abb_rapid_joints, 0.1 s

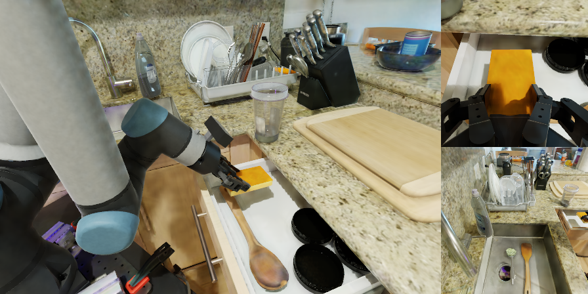R joints -223 -64 153 -221 -84 -7, 422 -175 137, 55 -37 -74, -55 -83 0, 52. Camera 64 -405 509, 66 52 -54, 59 -81 -6
MoveAbsJ [-223.2,-63.7,153.5,-221.0,-83.9,-7.2], vmax, fine, tool0;
g_MoveTo 52.2;

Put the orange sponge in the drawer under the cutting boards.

MoveAbsJ [-225.8,-60.6,153.3,-224.3,-83.4,-7.5], vmax, fine, tool0;
g_MoveTo 12.4;
